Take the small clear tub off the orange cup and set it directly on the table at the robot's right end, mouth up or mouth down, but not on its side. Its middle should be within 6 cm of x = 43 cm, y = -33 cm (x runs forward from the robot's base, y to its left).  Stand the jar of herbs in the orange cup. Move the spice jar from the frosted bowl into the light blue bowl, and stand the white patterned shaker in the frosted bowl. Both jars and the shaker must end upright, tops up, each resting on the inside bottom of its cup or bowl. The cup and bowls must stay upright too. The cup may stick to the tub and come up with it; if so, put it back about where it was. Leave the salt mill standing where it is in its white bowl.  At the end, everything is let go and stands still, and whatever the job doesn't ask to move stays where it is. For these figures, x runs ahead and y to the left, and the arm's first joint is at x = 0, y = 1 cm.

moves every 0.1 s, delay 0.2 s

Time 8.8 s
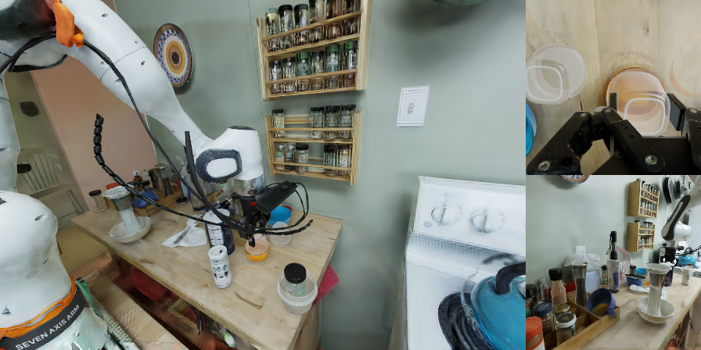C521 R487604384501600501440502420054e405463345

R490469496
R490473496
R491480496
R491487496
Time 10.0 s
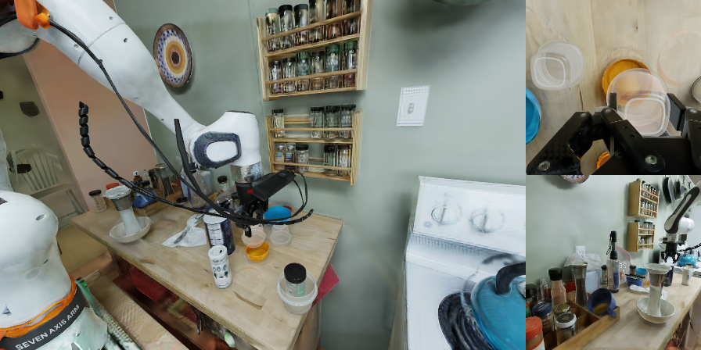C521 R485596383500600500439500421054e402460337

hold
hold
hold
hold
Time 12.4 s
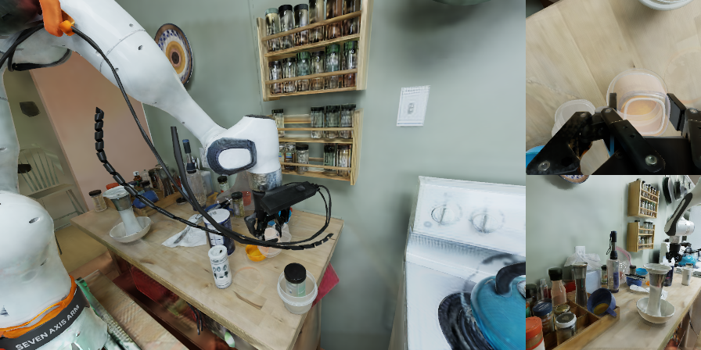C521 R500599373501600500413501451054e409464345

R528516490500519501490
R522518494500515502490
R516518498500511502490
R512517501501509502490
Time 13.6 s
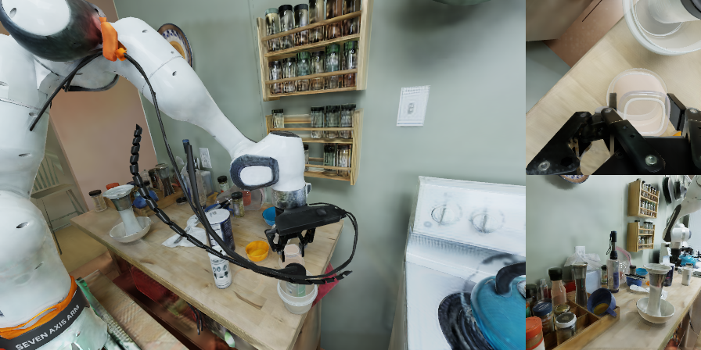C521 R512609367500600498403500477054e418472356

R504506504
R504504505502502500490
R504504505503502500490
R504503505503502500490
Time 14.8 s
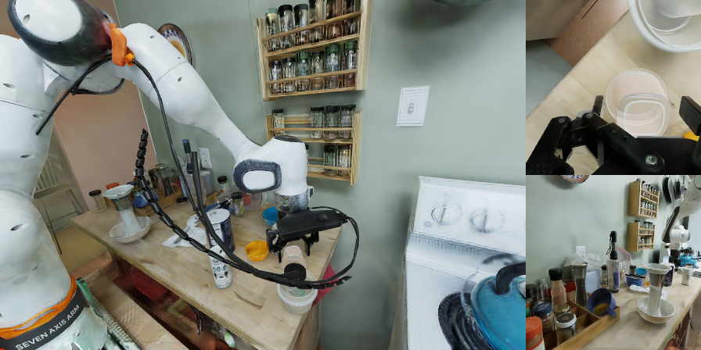C521 R513612368500600500402500479080e420474356

hold
hold
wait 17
R498500499
R498500499
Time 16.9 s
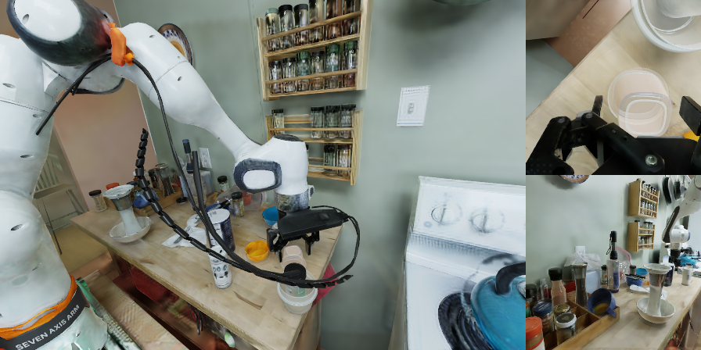C521 R513611368500600500402500479081e420473356

R498500499
R498489500
R498477500
R499465500503506499500
R499457501507513498500
R497456500511519498500
R495457498513522498500
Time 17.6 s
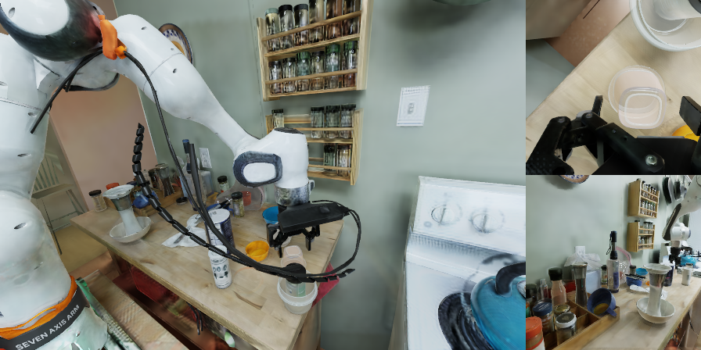C521 R514604368501600502402501481081e417470353

R493461491514524498500
R492465487515524498500
R492474480516525498500
R493481474517526497500
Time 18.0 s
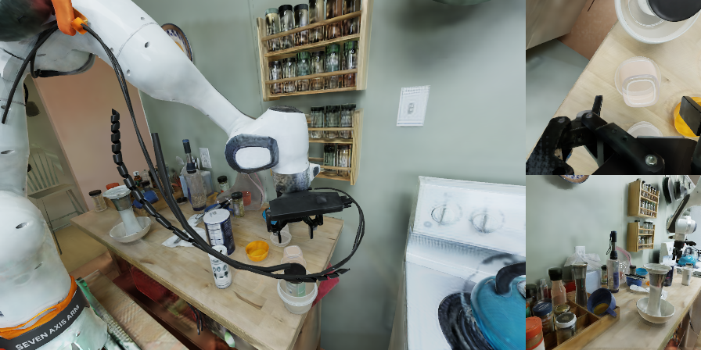C521 R514592365505599512400504502081e412464343

R495490469517526496500
R496496466516526496500
R497499467515525496500
R499500470512521495500
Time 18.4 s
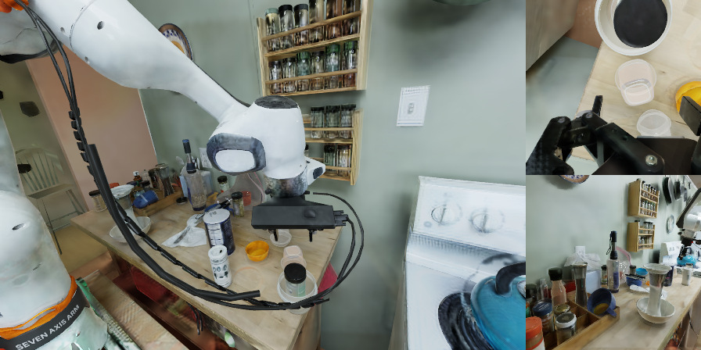C521 R512587356510596526404503526081e407460333

R501500475510518495500
R502499483507512496500
R503498486505510496500
R504498486504510496500
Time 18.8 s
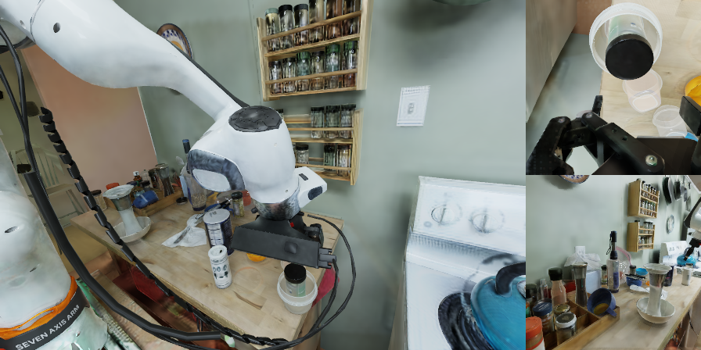C521 R510588348517592535410501544081e405459327

R505499486504509496500
R504499485504509496500
R505499484503508497500
R505499484503508497500
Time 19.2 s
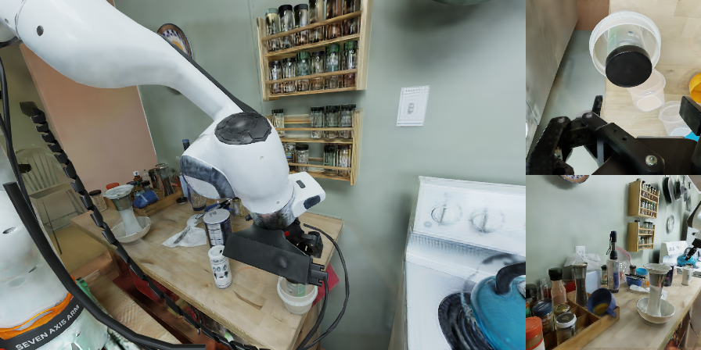C521 R510588346521590537413499550081e404459325

R505498485503508496500
R505498488502507496500
R505498490501505497500
R505498492500504497500
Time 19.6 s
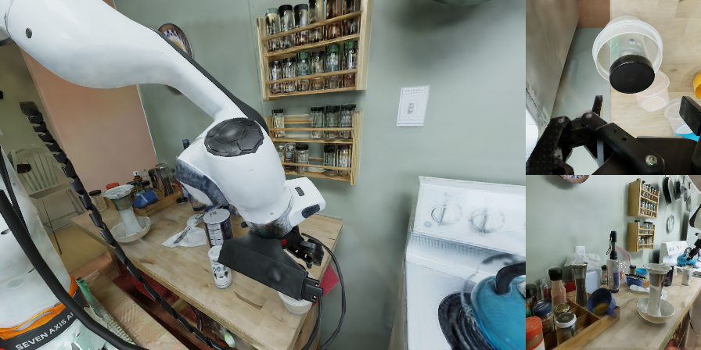C521 R510588343524589539416498555081e404459324

R505498493500503497500
R505499494500503497500
R505499493499503497500
R504499494499502498500
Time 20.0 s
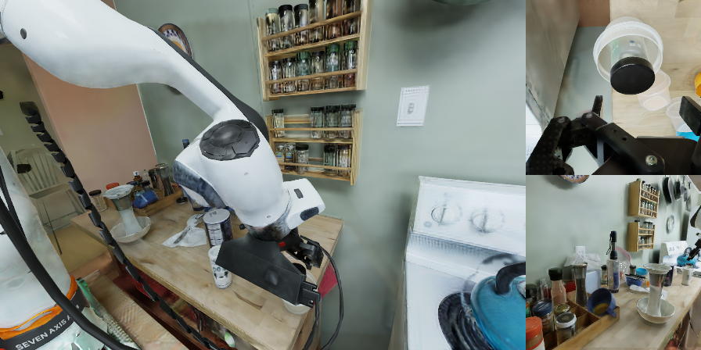C521 R510588343525588540417498556081e403459324

R503499497
hold
hold
hold
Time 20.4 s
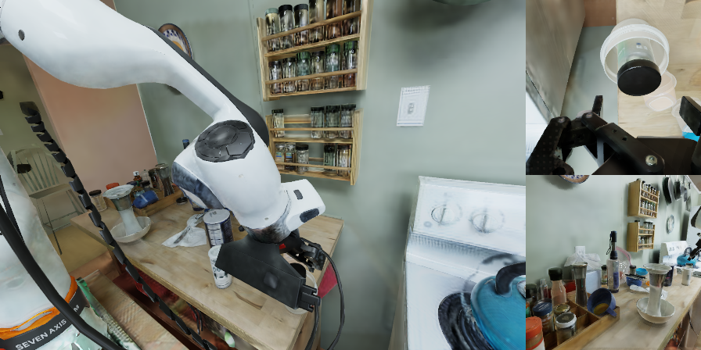C521 R511588341527588538418500557081e403459324

hold
hold
hold
hold
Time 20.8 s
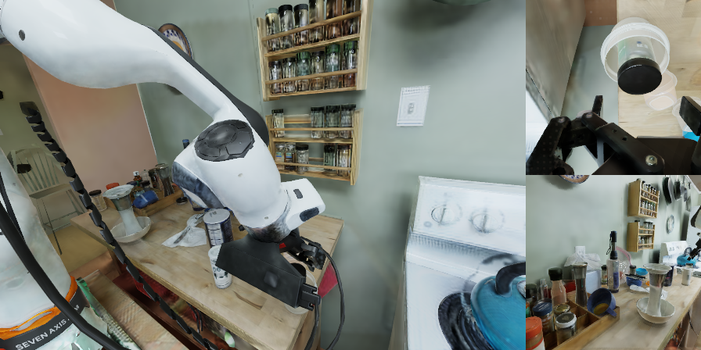C521 R511588341527588538418500557081e403459324

hold
R501511501
R502522502
R502531501
R502539500
R503536499497499502500
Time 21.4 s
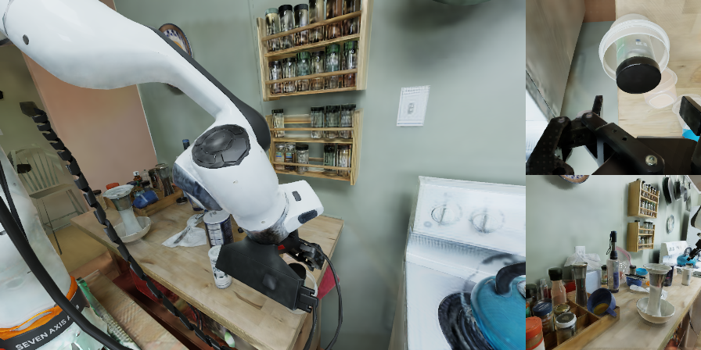C521 R511590342529587540418500558081e405459326

R506530499497499502500
R509519499
R510511499
R509506500500499501492
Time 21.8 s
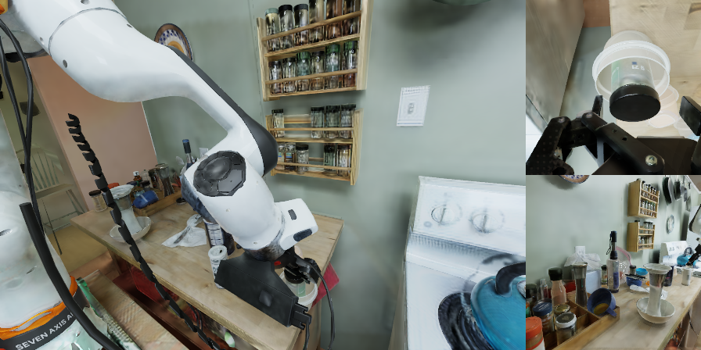C521 R509599342528588538419501558081e410461332

R508503500501499500492
R507503500501499500490
R507503501
R506503501500499501492
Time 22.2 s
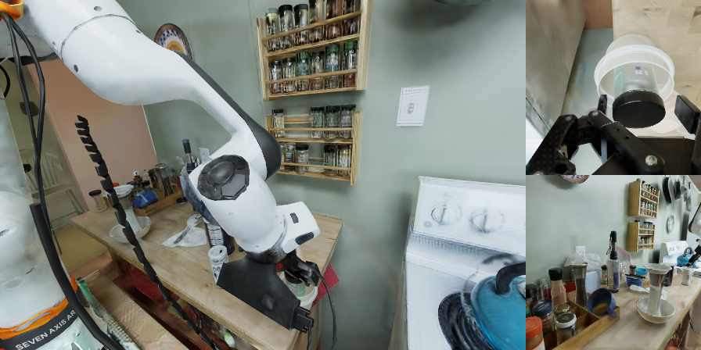C521 R510599342528588538419501558072e411462334

R505504500499499501495
R503503500499499501460
R501502499499500501460
R500500500500500500460
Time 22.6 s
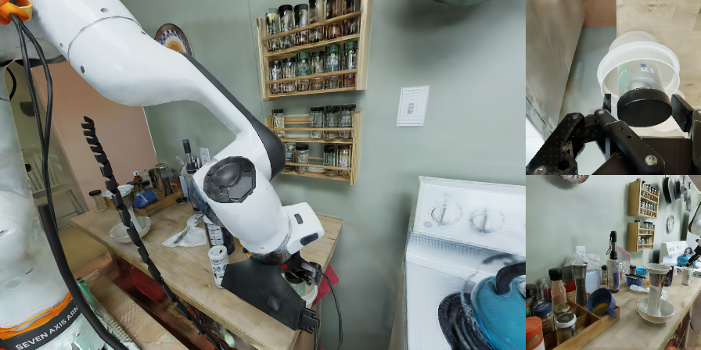C521 R512600342527588539418500557061e413463335

R499499500500500500460
R498499500500500500460
R498499500500500500460
R498490500
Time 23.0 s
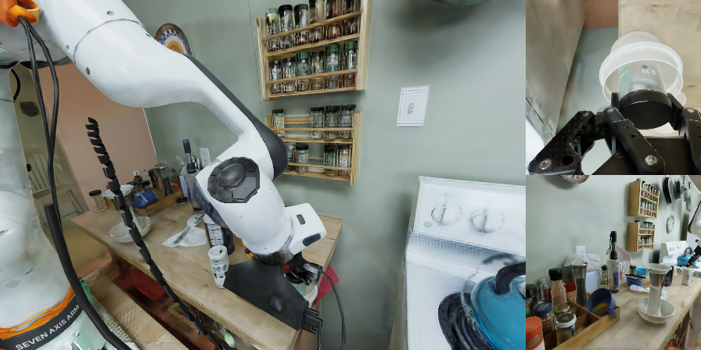C521 R512600342527588538418500557050e413463336

R498481500
R498461500
R499442500
R498427509502502498490
R495420519504502497490
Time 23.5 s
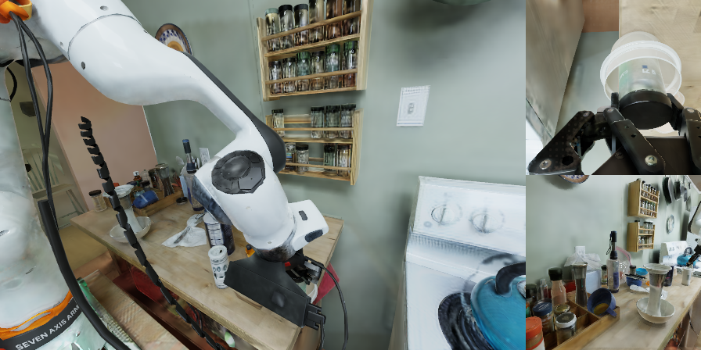C521 R513596341524590536417500556050e410461331

R490440534505502497490
R487461545505501497490
R486481551503501498490
R487494552
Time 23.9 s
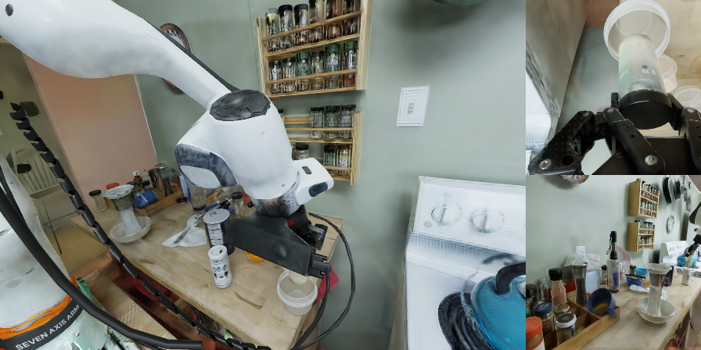C521 R514577347526589538418500557050e400458321

R490499553
R492500551
R496500535
R498501534
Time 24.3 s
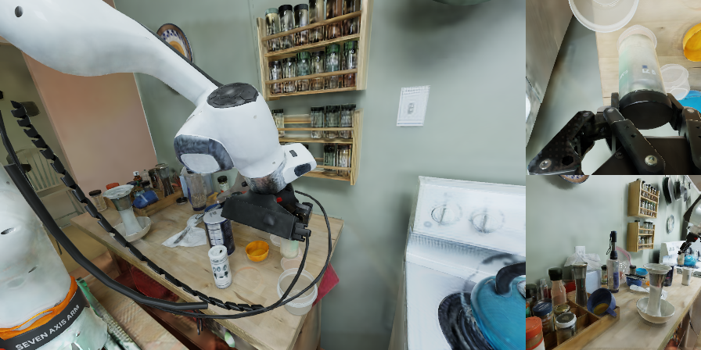C521 R511576363525589539417499556050e398457321

R499501536
R500500544501503498490
R502498536501502498490
R503498539
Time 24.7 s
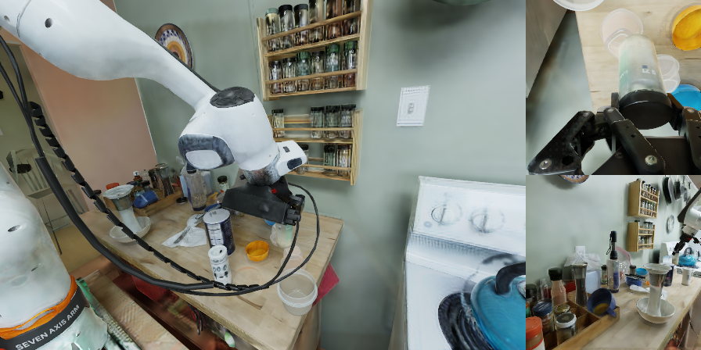C521 R509577373525589539417499556050e399458324

R504498541500502498490
R504498547500503498490
R504498537500503498490
R504499539500503498490
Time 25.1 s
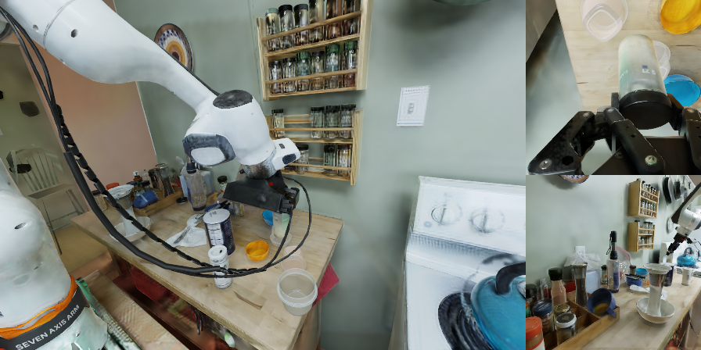C521 R508578385525589539417499555050e400458329

R504499541501503498490
R504499547501503498490
R505498538501502498490
R505498540
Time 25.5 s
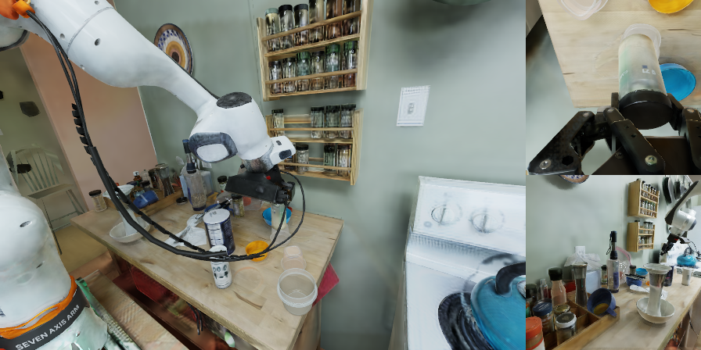C521 R507578396525589539417499556050e402459334

R505498542501502498490
R505498548501503498490
R505498539501503498490
R504502540501503498490
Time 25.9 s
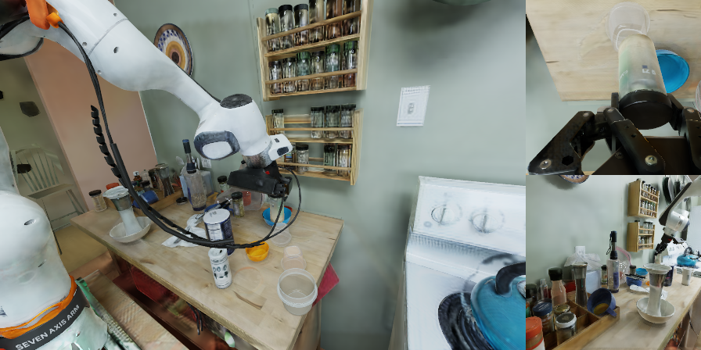C521 R506579407524589539417499555050e403461340

R505506540501502498490
R505507541501502498490
R505507537501502497490
R506507533501503497490
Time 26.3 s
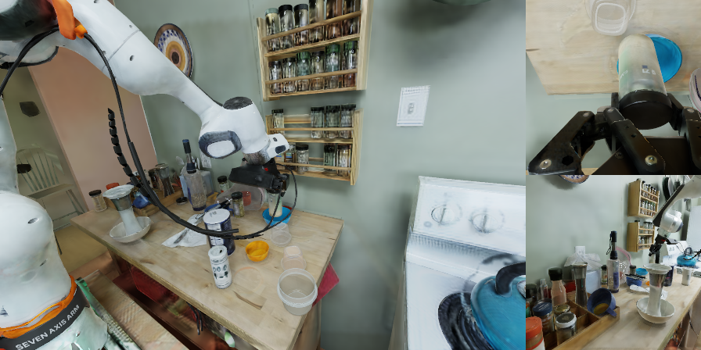C521 R505581417524589539417498555050e405463347

R506507528501503497490
R506505524501502498490
R505503521501502498490
R505501518501502498490
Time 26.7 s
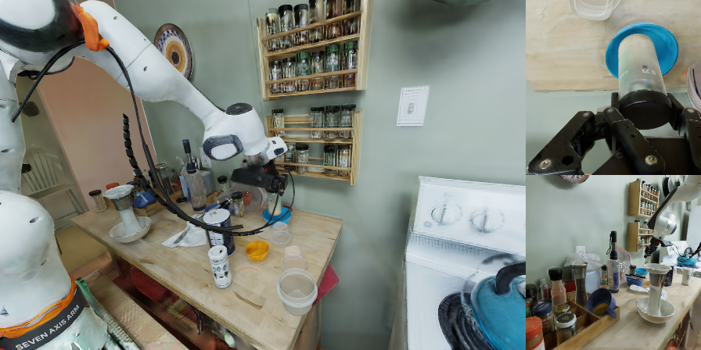C521 R505585425524589538417499556050e406466353

R505499517502502498490
R504499516502502498490
R504498516502502497490
R504499516501502497490
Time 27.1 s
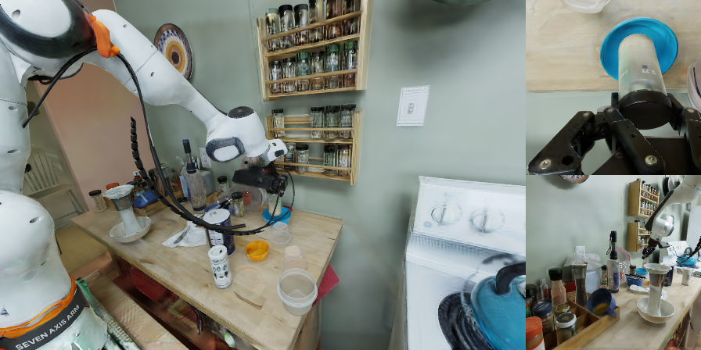C521 R505587428524589538417499556050e408467356

R504497513501502497490
R504496511502502498490
R504494508502502498490
R504493507502502498490
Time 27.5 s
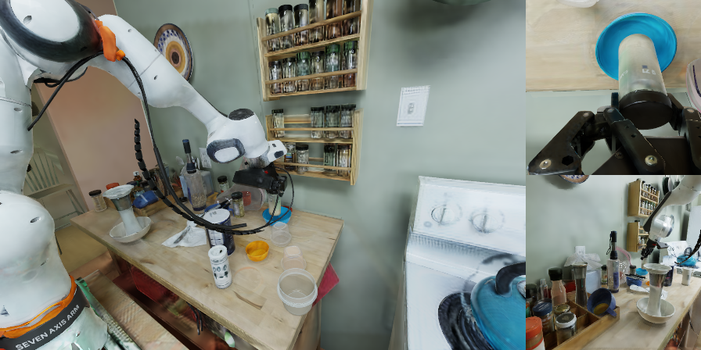C521 R505589430524589537417499556050e408468357

R504493507502502498490
R504493506502502498490
R503494506
R501497504
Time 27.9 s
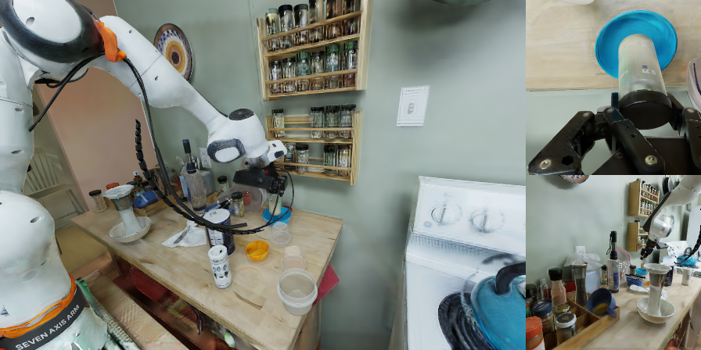C521 R506588431525589538418499557050e408469358

R500498502
hold
hold
hold
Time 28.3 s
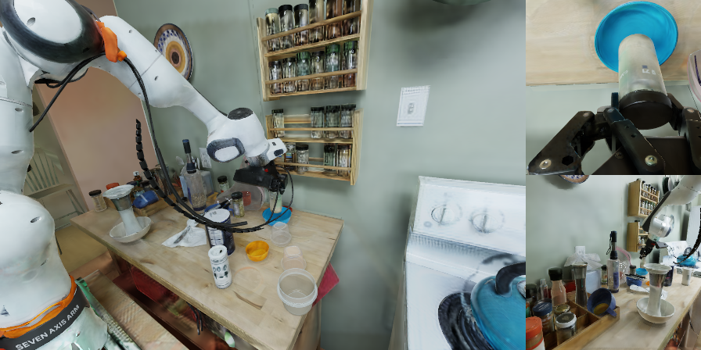C521 R506587432527588539418500557050e408469358

hold
R500511501
R500522503
R501532503
R503537502
R505532501
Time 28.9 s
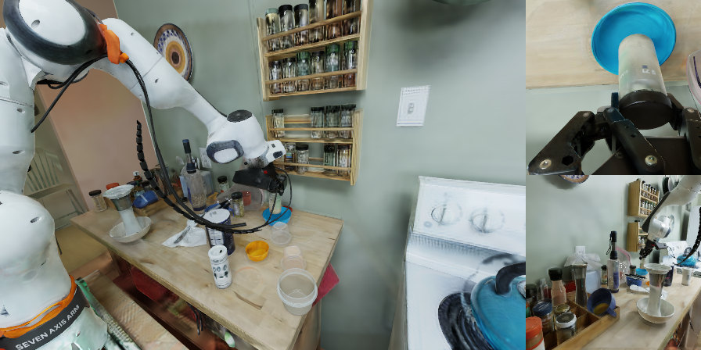C521 R505591433527588539419498559050e409470360

R507524500
R507513501499498498490
R506504501500497498490
R505499501500497499490
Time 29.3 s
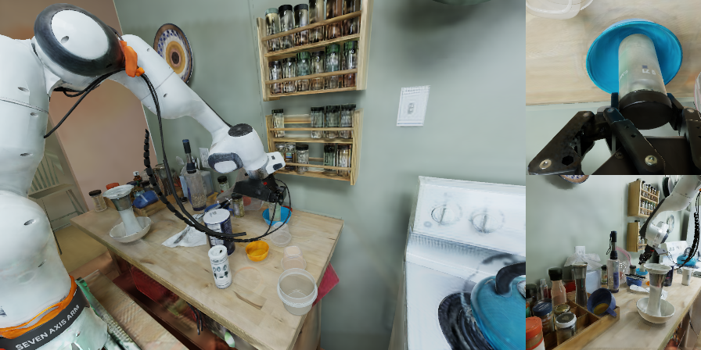C521 R505600432527589538419499559050e412474364

R503499500
R503499500
R503499499
R502499500500498500531
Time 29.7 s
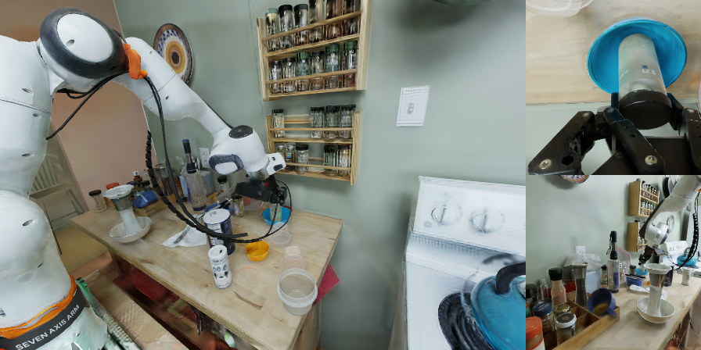C521 R506600433527588538419500559050e413474364

R501500500500498500531
R499500501500499500531
R498500501500499501522
R494492495500500501512
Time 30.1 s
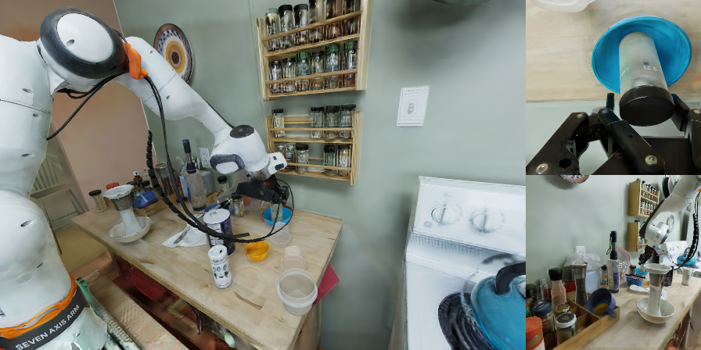C521 R507599433528588538418501557068e413474364

R491483490
R484466483
R475450475
R459455482
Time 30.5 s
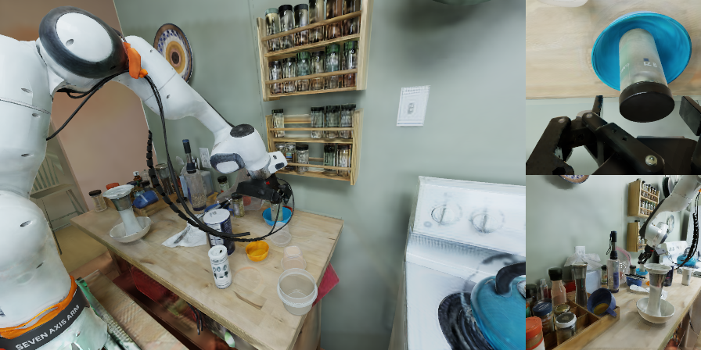C521 R508597433528588539418501557081e411472362

R445466493
R438481501500501503500
R439494508
R444501510
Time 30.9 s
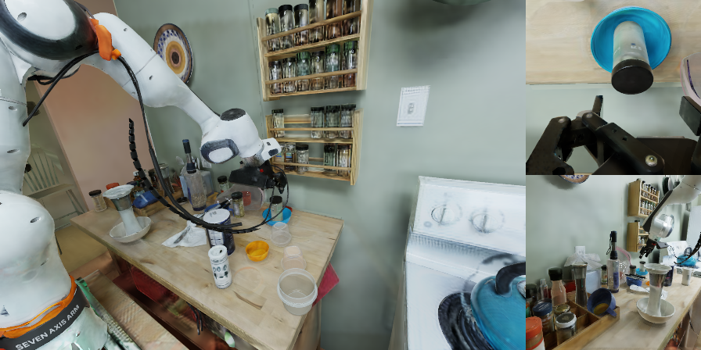C521 R499585432527588539417501556081e405467355

R449504512
R464503505
R466502506
R466500507
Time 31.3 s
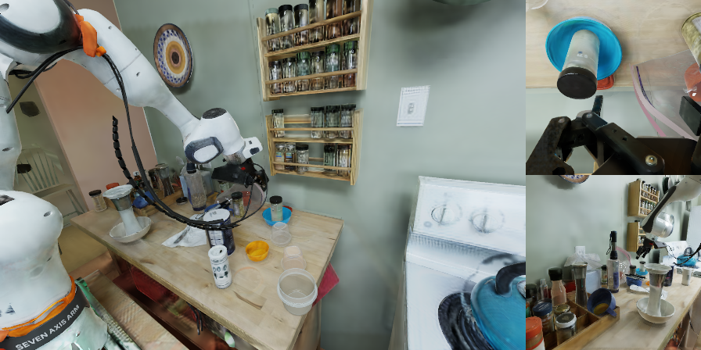C521 R484586439526588539417500556081e400464354

R464500509
R466500508
R470500506
R475499502
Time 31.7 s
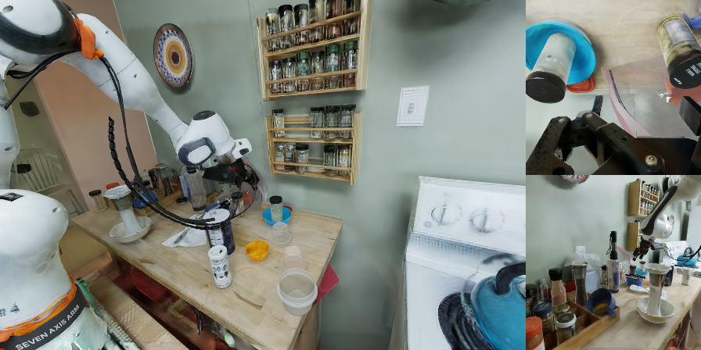C521 R476587444526589538417501556081e397464355

R479499500
R482499499
R484499498
R486499498
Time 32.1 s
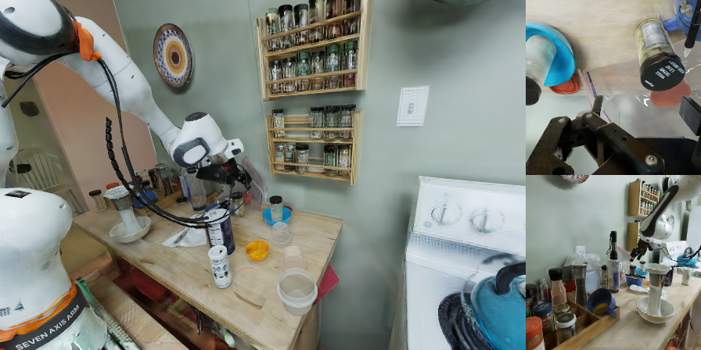C521 R470588447526589538417501556081e395464355

R487499497
R487499497
R487500498
R489500497
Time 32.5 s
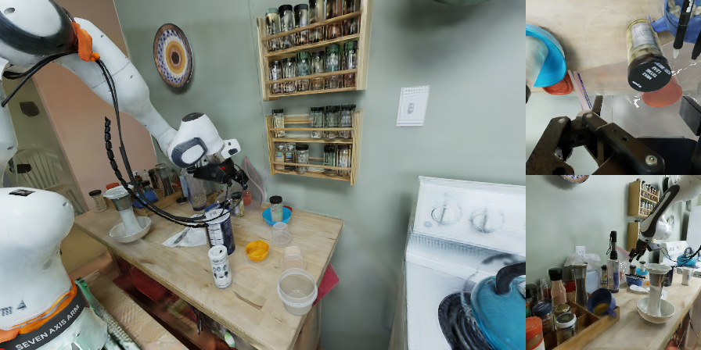C521 R467588449526589538417501556081e394464356

R491500495
R494500494
R496500493
R496499493
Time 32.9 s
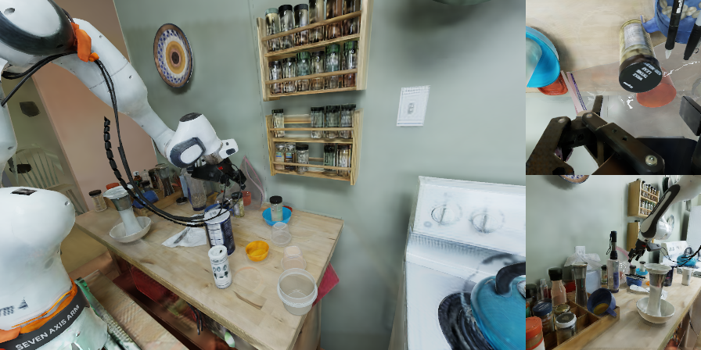C521 R465588450526589538417500556081e393464356

R496499493
R495499494
R495499496
R496498497
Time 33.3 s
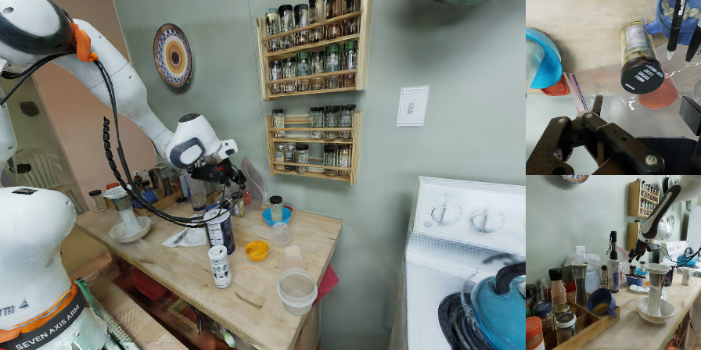C521 R465588449528588538418501557081e393464356

R498497499
R500498499
hold
hold
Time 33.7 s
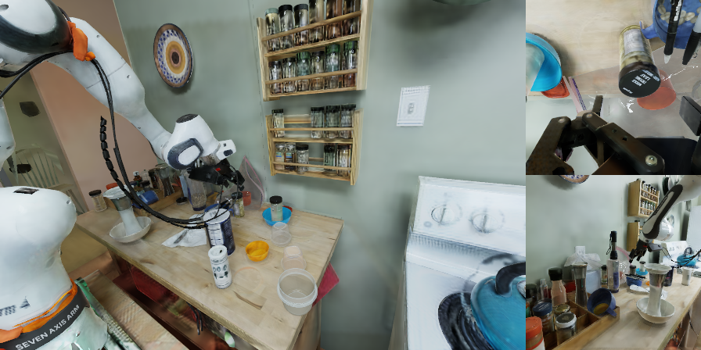C521 R464588448527588538418500558081e393463355

hold
hold
R503511504
R504522507
R505531508
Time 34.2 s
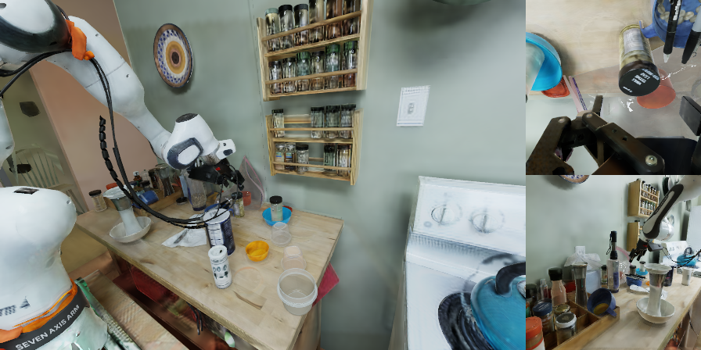C521 R464587448527588538418500558081e393464355

R508538509
R509536509
R509531510
R508522509500500499493
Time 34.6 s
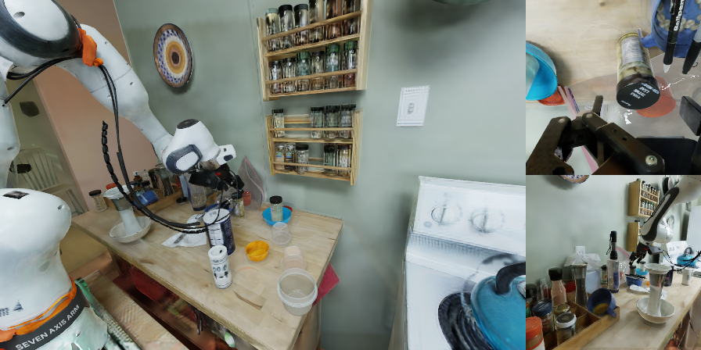C521 R463594448527588538418500557081e395465358

R507514509500500500493
R506509509501500500492
R506507508
R505506508501500500495
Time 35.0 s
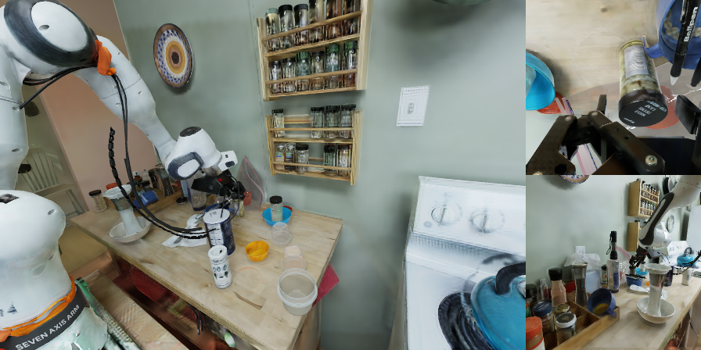C521 R464598448527588538418500557073e398468361

R505507507
R504507506500500500494
R503506505
R502504503500500500460
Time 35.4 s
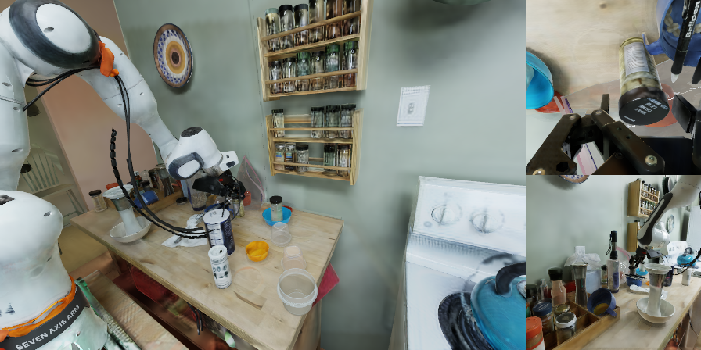C521 R465599449527588539418500557068e399468362

R501501501500500500460
R501499500500500500460
R500498499500500500460
R500498498500500500460
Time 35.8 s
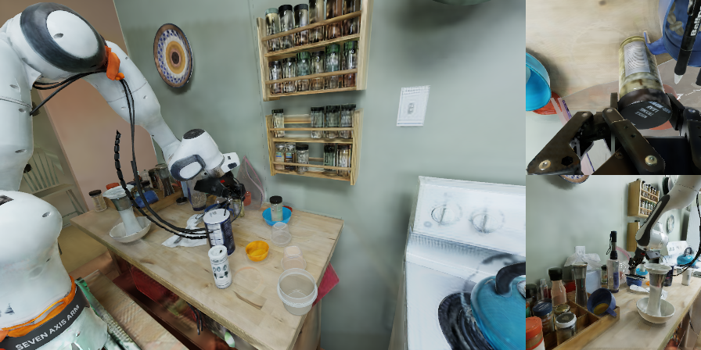C521 R466600451527588539418500557050e400470364

R500498498500500500460
R500488498500500500460
R500479498
R499458496500497500490
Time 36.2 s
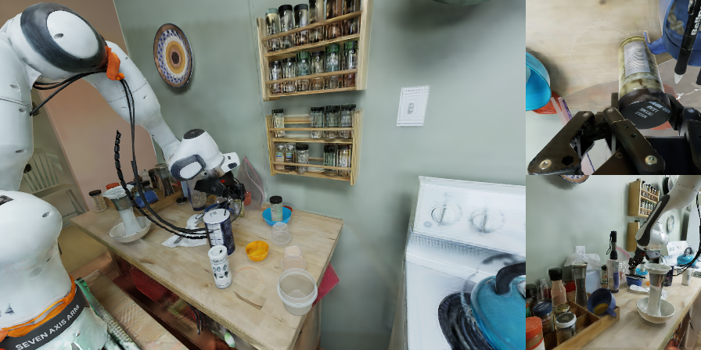C521 R466600450527588539418500557050e399469363

R496440495500494501490
R497444480500490503490
R498457464500487504490
R499473449500484504490
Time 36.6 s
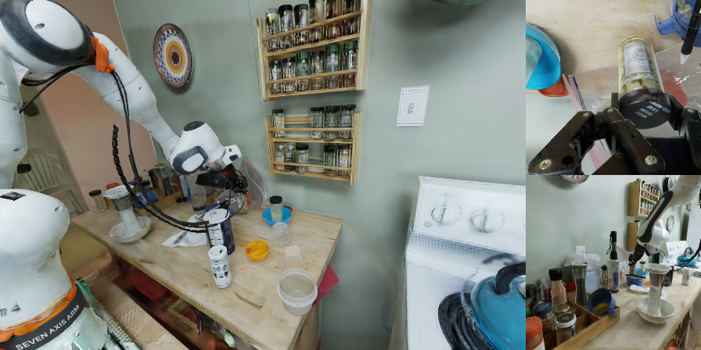C521 R469589451528587540415503553050e396466358

R497485456500488503490
R496491458500487503490
R495495459500485503490
R497497455500483503490
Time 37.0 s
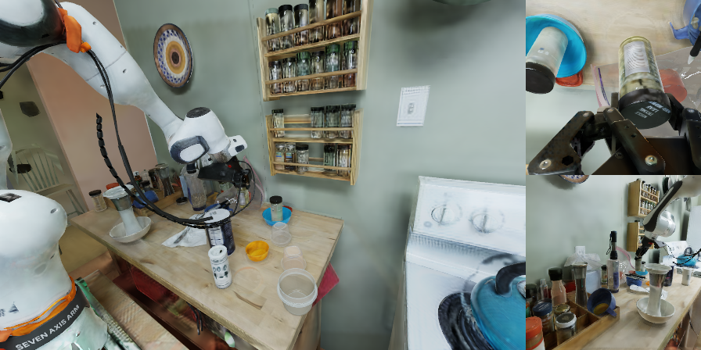C521 R473583439522588542410502543050e397461347

R496496463501486502490
R498495462502486502490
R498494460502485502490
R500495455502483503490
